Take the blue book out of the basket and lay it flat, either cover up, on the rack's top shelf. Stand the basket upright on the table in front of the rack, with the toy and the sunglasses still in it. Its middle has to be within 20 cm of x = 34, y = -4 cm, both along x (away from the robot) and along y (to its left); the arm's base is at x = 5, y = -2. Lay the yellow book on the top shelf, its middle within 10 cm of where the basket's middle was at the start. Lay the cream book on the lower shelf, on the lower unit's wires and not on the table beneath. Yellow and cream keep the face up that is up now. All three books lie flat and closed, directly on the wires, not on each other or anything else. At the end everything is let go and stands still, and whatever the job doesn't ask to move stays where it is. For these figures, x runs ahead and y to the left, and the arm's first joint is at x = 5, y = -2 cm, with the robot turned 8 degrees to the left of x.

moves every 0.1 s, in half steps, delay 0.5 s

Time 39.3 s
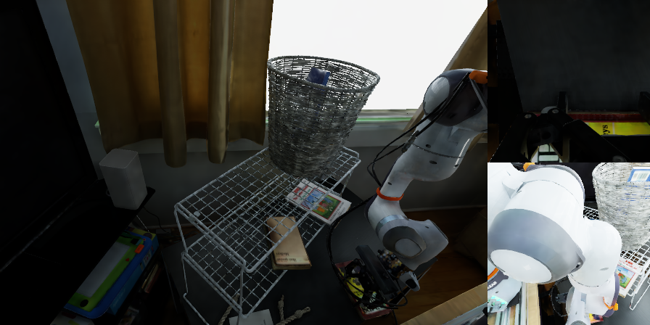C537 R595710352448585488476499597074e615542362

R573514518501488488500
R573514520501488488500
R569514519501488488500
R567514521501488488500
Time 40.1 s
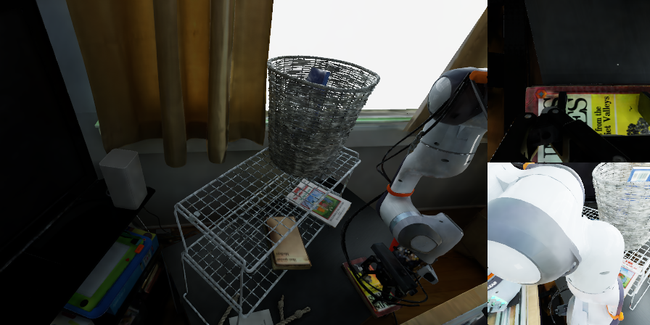C537 R612710355456589487469499595074e617540362

R527516510498492496500
R517516507498494496500
R512516505496494498500
R510516503496494498500
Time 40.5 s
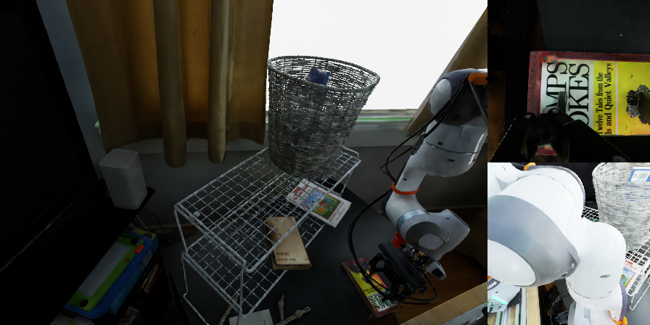C537 R620710357460590486465499594074e618540362

R510516503496494498500
R510516505
R510516503
R506516500
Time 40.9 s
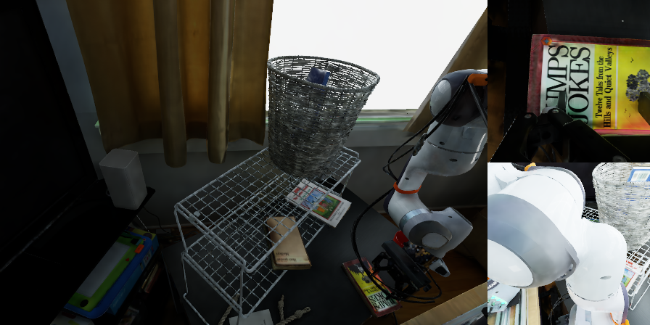C537 R622710358461591486464499593074e618540362

R504514500
R504514500
R504514500
R504514500
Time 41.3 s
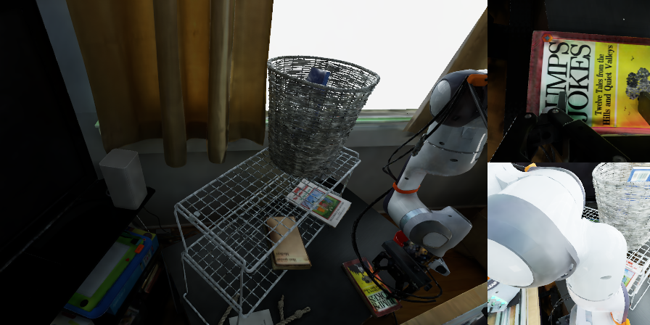C537 R623710359461591485462499593074e618540362

R504514500
R498484498
R490456495
R451452488500504496500
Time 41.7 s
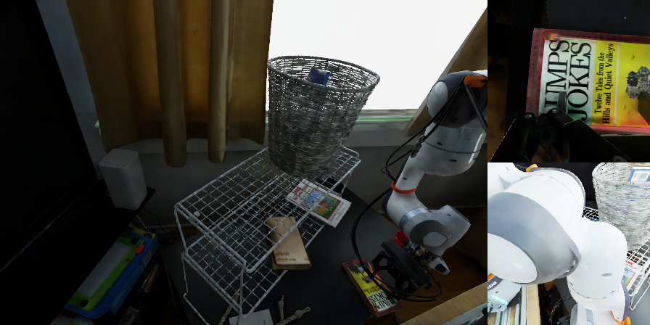C537 R623710359461591484461500592074e616540362

R413448479502508494500
R380452472503510492500
R362458465505508490500
R380476464505506490500
R404490468505504492500
R454510478502502494500
R491530489
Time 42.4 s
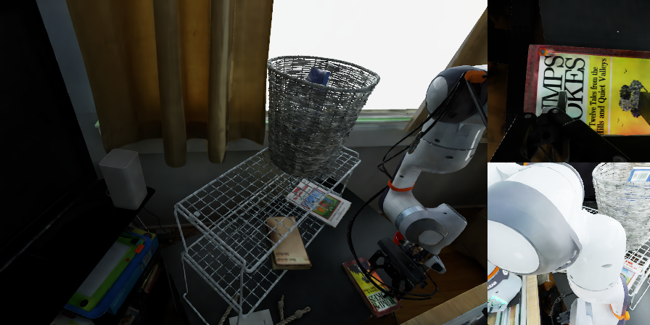C537 R614708358462591485465500594074e613538362

R514536495
R518540499
R516528501
R512516501
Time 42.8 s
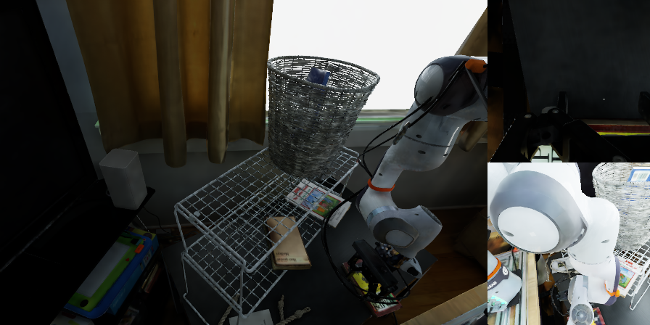C537 R596707354464592487468501595074e607537362

R510506503
R508500503
R508498503
R506498500
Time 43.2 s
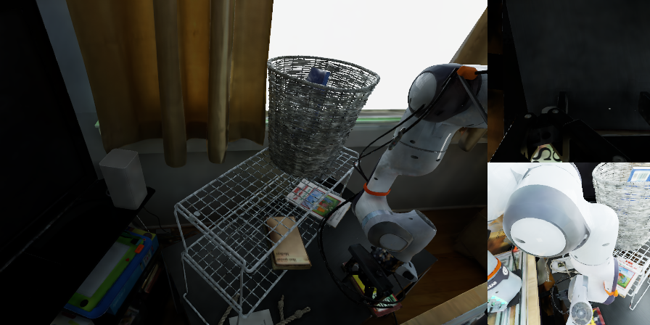C537 R597712353465593486468502595074e606540363

R504498500
hold
hold
R496498500
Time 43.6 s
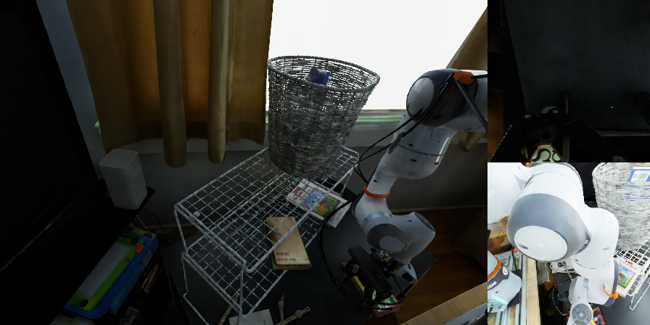C537 R598713354465593487468502595074e606542363

R496498500
hold
hold
R512500503
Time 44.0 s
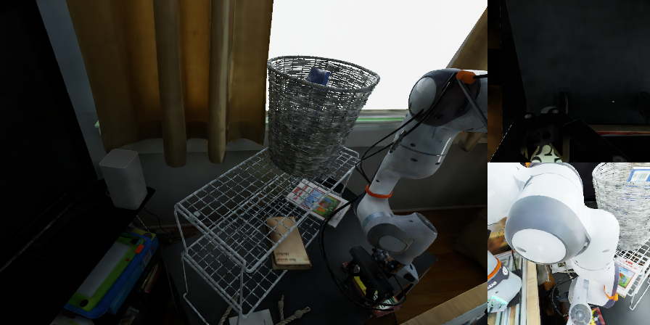C537 R599713354466593488468500595074e608542363

R523500508
R537502511500500498500
R549504514500498496500
R555502516
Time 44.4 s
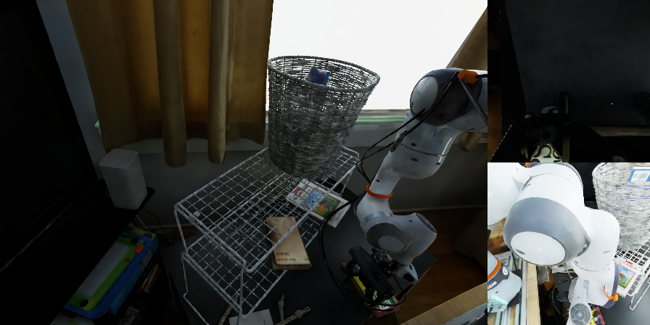C537 R598713354466593488468500595074e608542363

R555502514500496496500
R555502514500496496500
R555502514500496496500
R555502516500494496500
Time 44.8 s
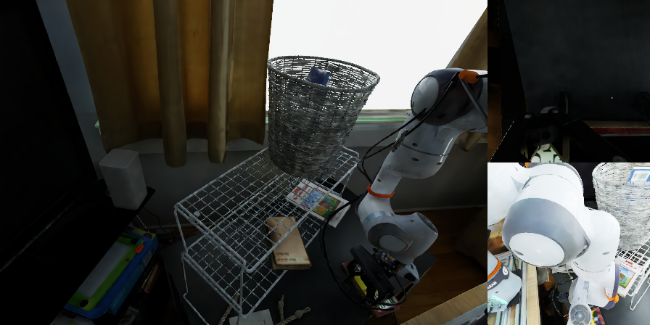C537 R601713355467594489469500595074e609542363

R555500516500494496500
R557500519500494498500
R561500519500492498500
R555500516498494498500
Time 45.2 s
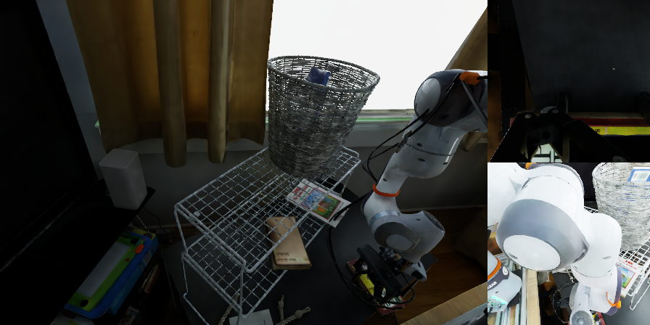C537 R609713357469595490467500594074e611542363

R549502516
R529502510
R516502505
R506502500
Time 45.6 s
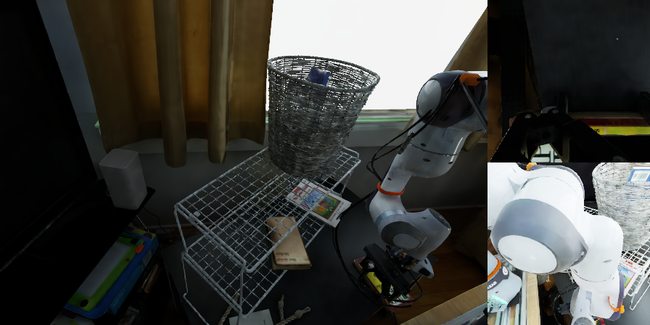C537 R616713359472596490464499593074e612542363

hold
hold
hold
hold
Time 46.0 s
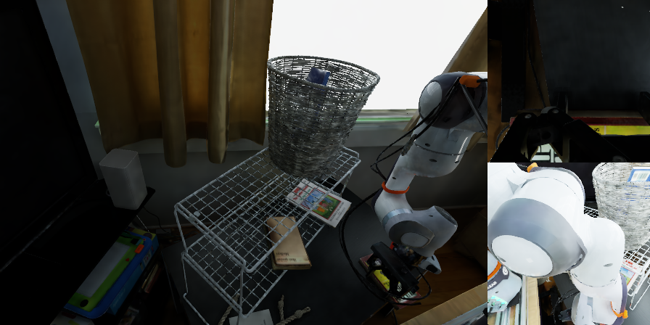C537 R622713361474596490462499593074e613542363

hold
hold
hold
hold
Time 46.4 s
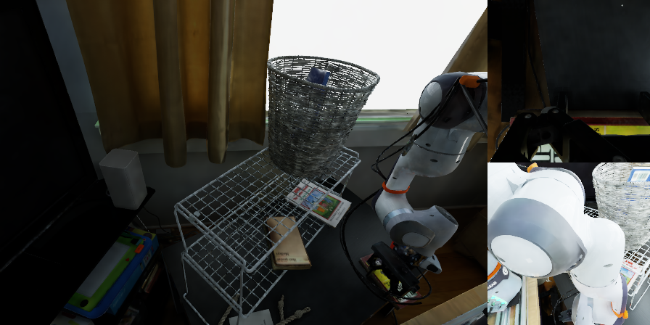C537 R622713361473596490462500593074e613542363

hold
hold
hold
hold
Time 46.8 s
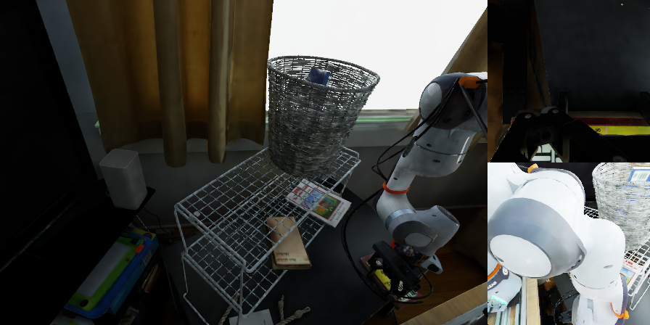C537 R623713361472595489463500593074e613542363

hold
hold
R490466499502498500500
R482430497
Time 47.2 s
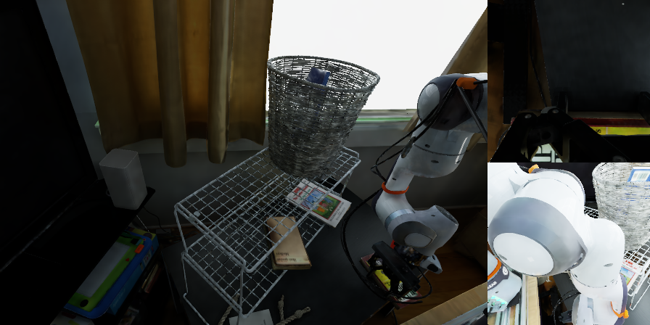C537 R622713361473596488463501593074e613542363

R473382506502490506500
R465340513501480512500
R458308525501472518500
R456290529500470522500
R454284526500468524500
R454286520500466524500
R457290517502468524500
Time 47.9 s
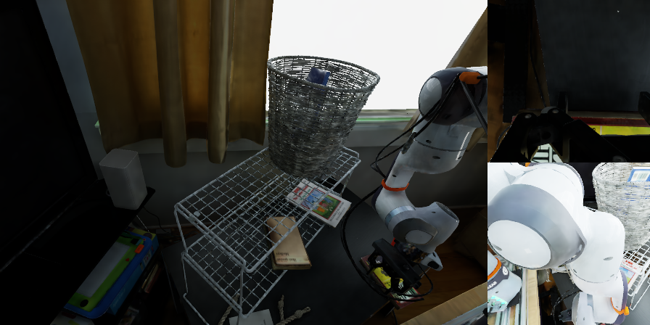C537 R621706363472595487458500591074e611534361

R459294515502468522500
R463296513505470518500
R465298515507470517500
R469300514509472513500
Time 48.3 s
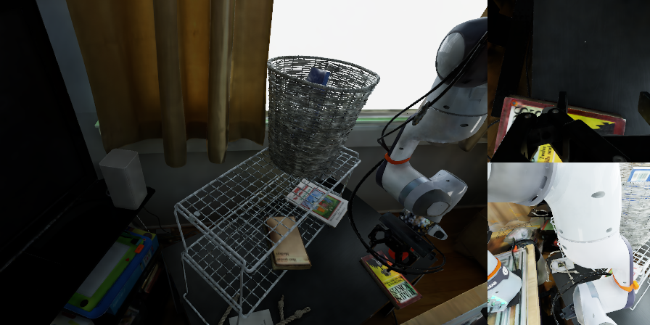C537 R616680370464592482443494582074e606513355

R471300514511474511500
R475300512513476509500
R477302510513476507500
R481302509516478503500
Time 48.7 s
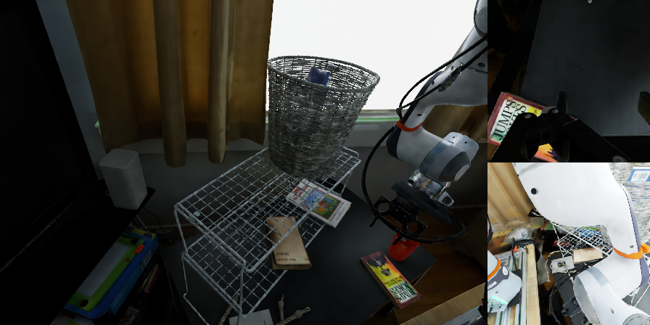C537 R612654375459588475431488572074e604494342

R483304507518480501500
R485306507518480501500
R485306507518480501500
R487308511518480501500
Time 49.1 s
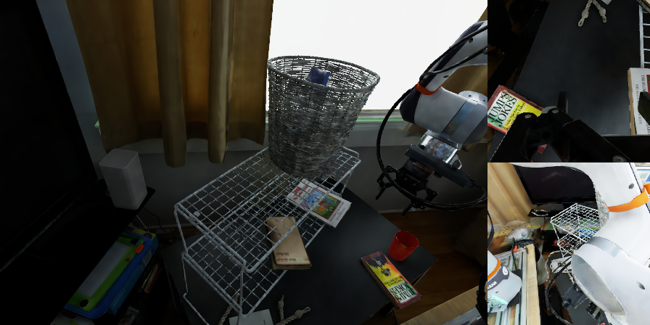C537 R609627380459587473422483561074e605480325

R489308517518480499500
R490308521518478499500
R490310523518478497500
R484314527518476495500
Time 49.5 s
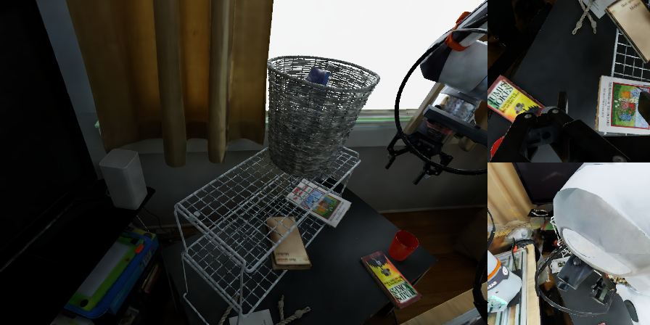C537 R608601383462589474416479551074e608471307

R478316528518476495500
R459326537521472492500
R443334542521470490500
R414354551521468484500
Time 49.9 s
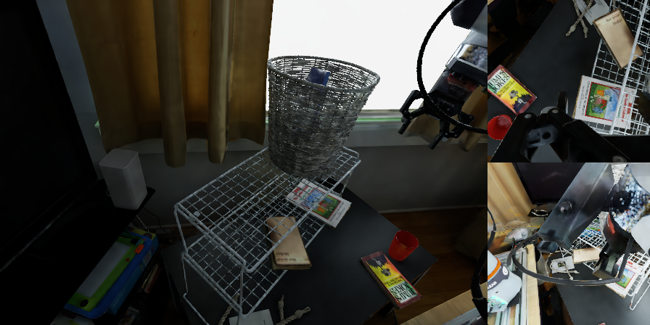C537 R607574385464591477412475540074e611467292

R391372558522466482500
R367404562522466478500
R354428567520466476500
R346456570520466476500
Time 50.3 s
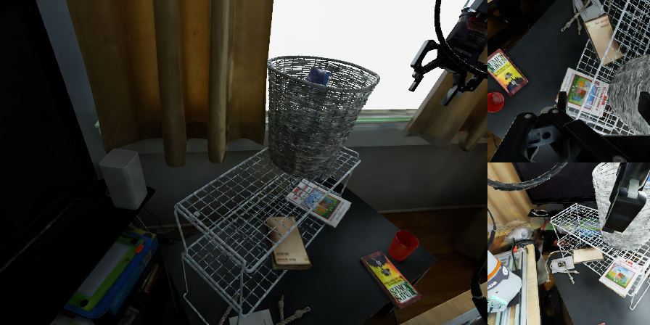C537 R602548390469593482407475527074e611467285

R342476576518468475500
R339488582520470476500
R337494583520470476500
R384494567515478483500
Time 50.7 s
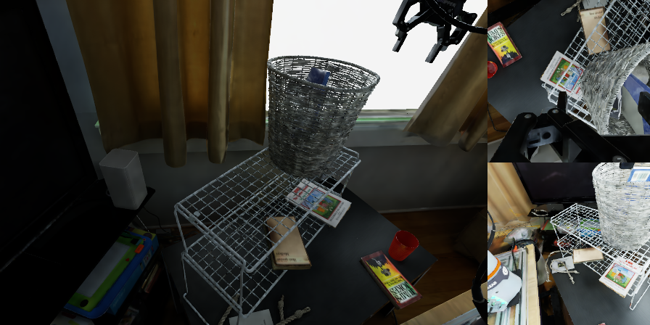C537 R584532397481598489402482509074e607467286

R430492551511486491500
R473490536506494498500
R496486526506496500500
R499486518
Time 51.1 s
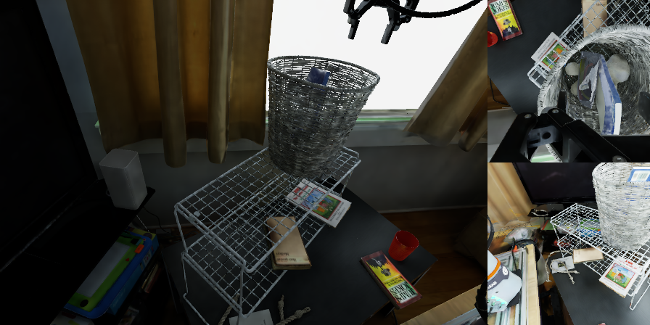C537 R561529405496600495400496493074e602468294

R497486514
R495492512
R495496508
R498502506
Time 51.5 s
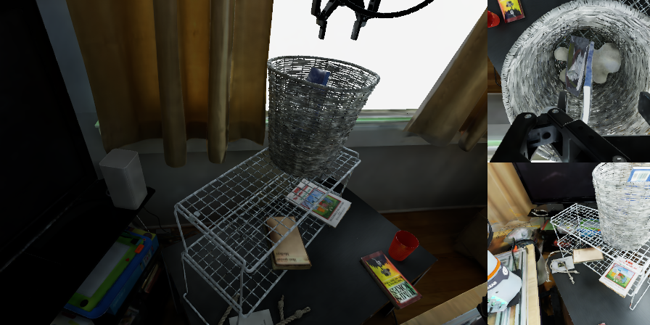C537 R552530409501600498401500489074e597469300

R498504504
R498504502
hold
hold
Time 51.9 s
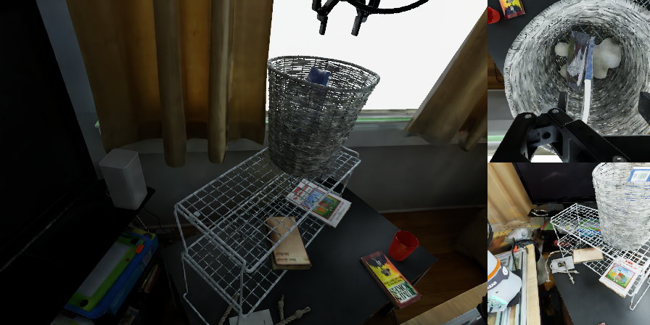C537 R552528410500600500401500489074e597469300

hold
hold
R503528514493500508475
R506556529485500515475
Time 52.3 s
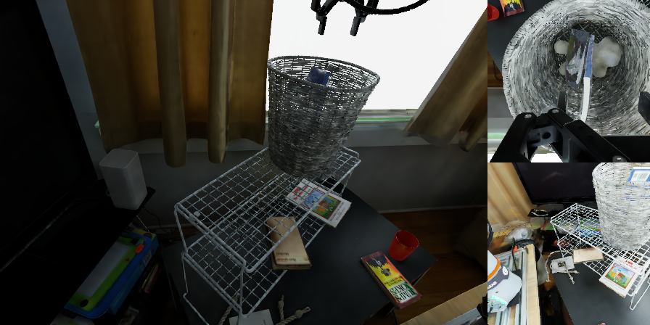C537 R552529411500600500401500487074e597469301

R505584541480500523478
R502600548476502528488
R497596540480502524500
R490586529484502521500
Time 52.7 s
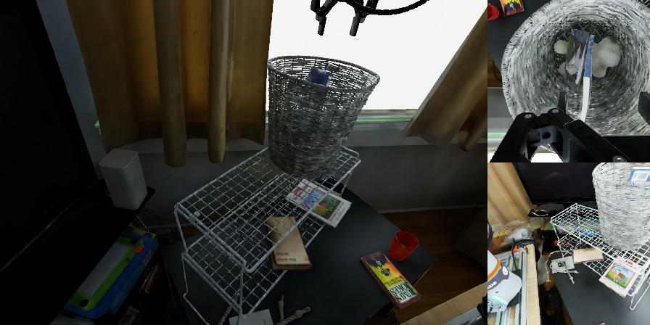C537 R552529411500600500401500487071e597470302

R481570511491502513500
R474560496495502510500
R475556486497502508500
R476560478497502508500
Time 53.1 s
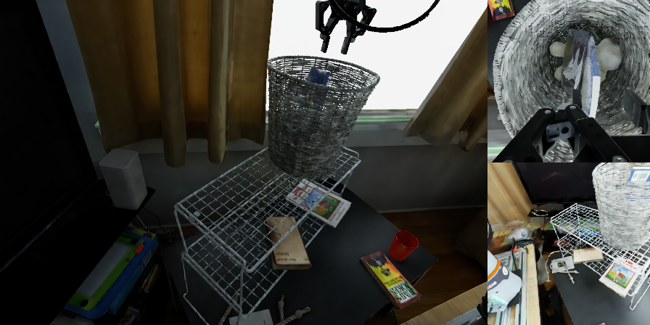C537 R555542417492599490401490487050e596472308

R480544476497502508460
R484528479498502506460
R485512481498502506460
R487504483500502506462
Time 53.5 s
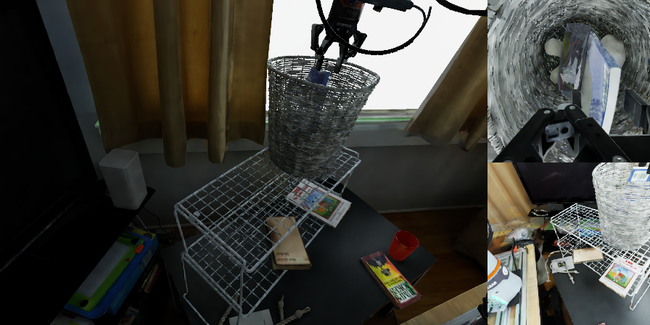C537 R554553420489599487402487487050e596474314

R487502483500502506471
R489502483500502506480
R495504484498502504486
R505504484498502502488
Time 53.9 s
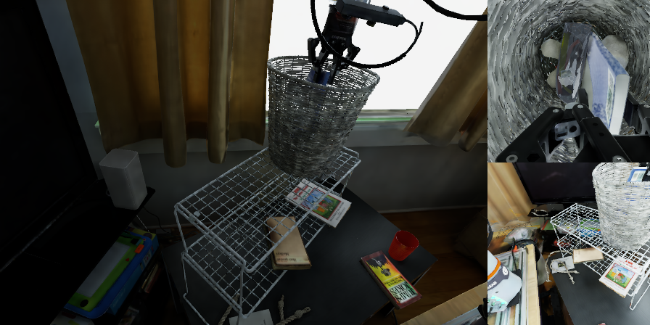C537 R553558419488598487402487487029e595474315

R505504486498502502488
R505504486498500500488
R503504490
R500504494
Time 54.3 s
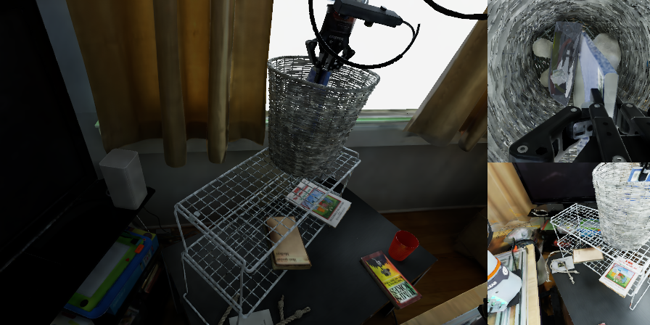C537 R550558419486598487402484487012e595474314

R498504496
hold
R500460494
R501418490
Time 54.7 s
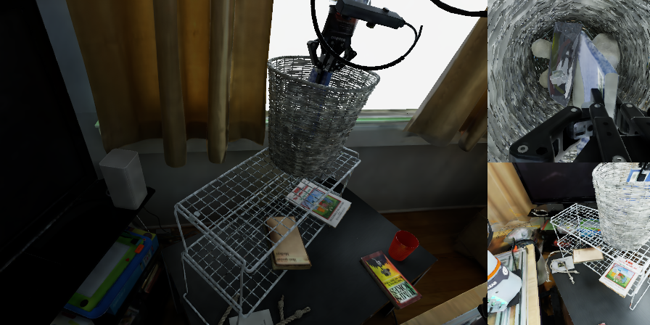C537 R551558418485598487402484488012e596474313

R503378488
R503342492
R504324502506504504490
R507322509509506507490
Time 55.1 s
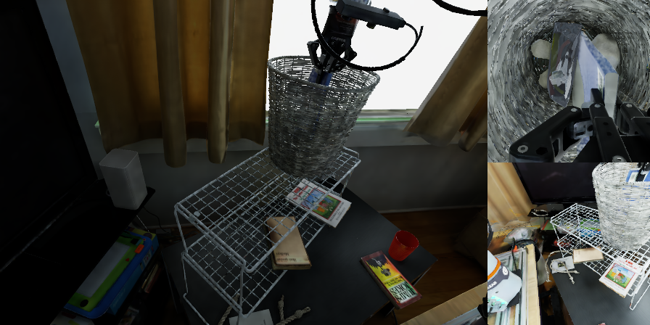C537 R551558417485598487402484488012e596473312

R517324515515508515490
R523326520518510524490
R529332518522510532490
R533338515523506534490
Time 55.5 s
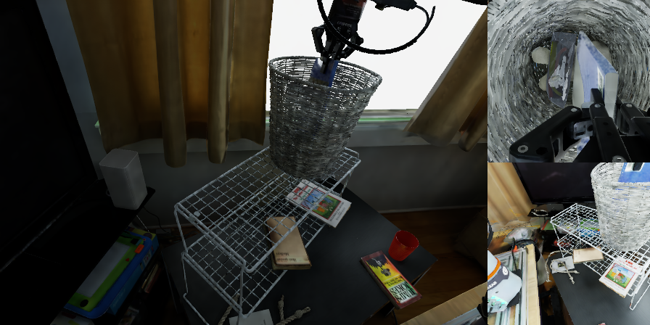C537 R552544413485598485402483486012e597472309

R532348499523502538490
R527356484521500542490
R520378451514494547490
R514402423510490551490
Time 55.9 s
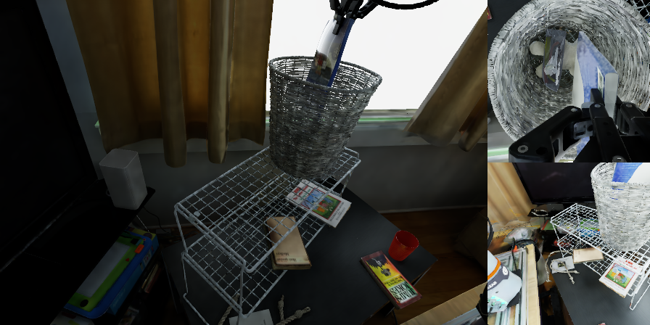C537 R554522414476597493404475488012e600470303

R505442388502484552490
R497474363496480554490
R488506349490478551490
R482526344488478551490e539506385
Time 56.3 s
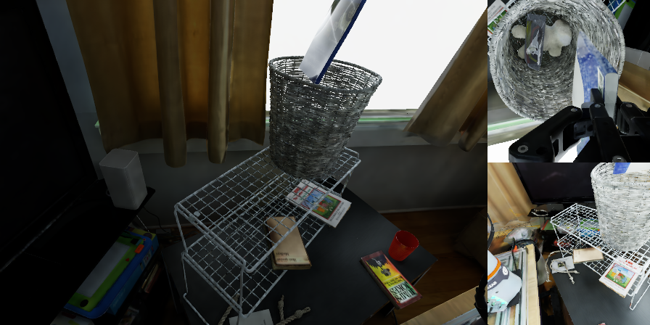C537 R559502412457590502411457485012e604468294

R476546348486480551490e541512391
R472558351486480553490
R465574363486484551490
R462584375486486551490
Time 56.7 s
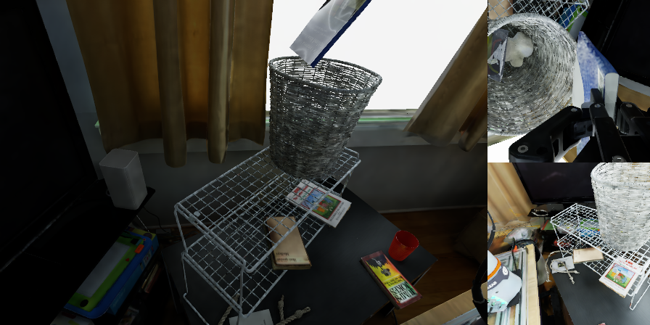C537 R559498394435575493427435479012e608467282

R461594391486490549490
R460598402486494547490
R461602415486496545490
R462602425487498543490
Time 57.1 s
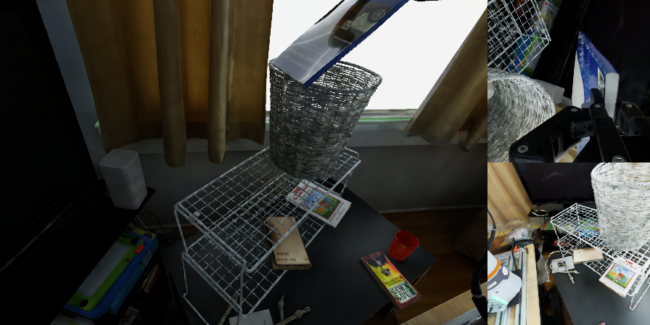C537 R556509372420556478448417480012e613468269

R463606435487500543490
R466608447487504541490
R471618466491510537490
R475628482491516531490
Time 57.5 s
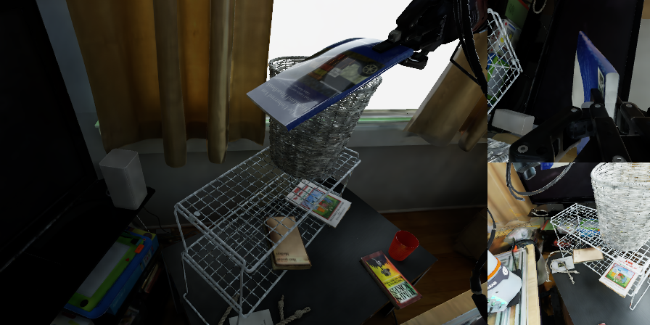C537 R551528355411533468470406486012e616469264

R481638507496528524490
R486646527501538518490
R494648550505548510490
R501650564508554505490
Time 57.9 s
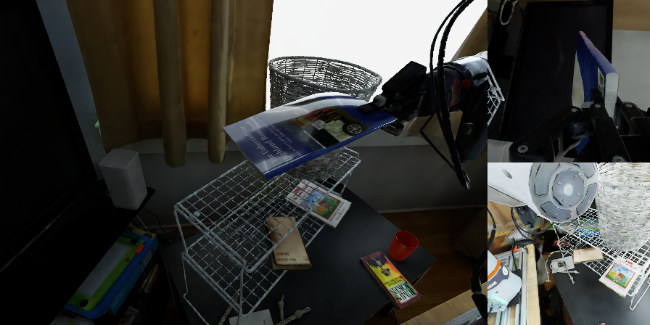C537 R545547340407510465491401493012e616468270

R506654573508556501490
R508656575508556497490
R507616563506538496490
R504570548506518498490
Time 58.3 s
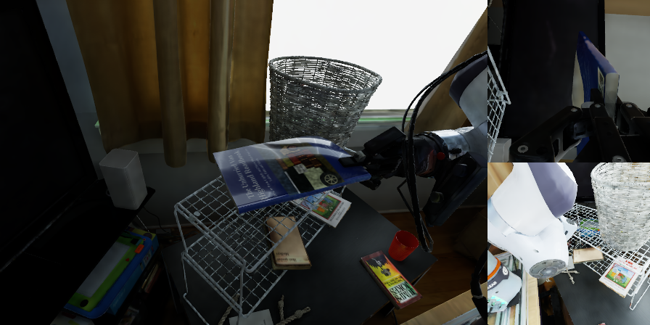C537 R542569337402499481502400496012e612468288

R499526540506504502490
R495498544506500506490
R492486546508498507490
R491484541506498506490
